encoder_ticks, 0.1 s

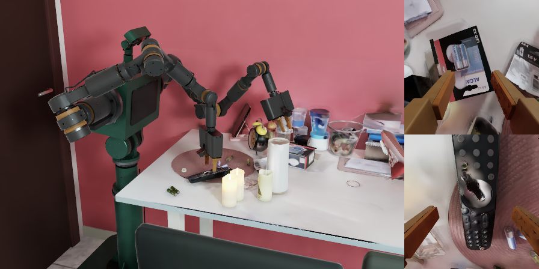R joints 33 109 123 73 151 -48 10, 403 -73 66, 0 0 -100, -68 74 0, 66. L joints -152 -119 101 -77 13 110 11, 651 204 163, 43 -12 -89, -50 -86 -13, 33. Camera 954 -1676 814, -32 88 -34, 94 34 0
2421,3293,3451,2880,3764,1499,2164,66,322,697,3196,1173,2194,3304,2173,33

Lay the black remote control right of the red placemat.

2397,3283,3469,2893,3708,1511,2197,64,326,698,3195,1173,2196,3303,2170,32
